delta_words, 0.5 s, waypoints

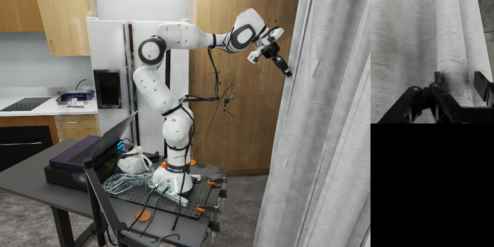R 479 187 1116, 65 76 -6, 11 -2 99, 48. Camera 769, 0 37 93, 100 0 0

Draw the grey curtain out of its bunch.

R away 90 tipnear 1 tipleft 1 close 10
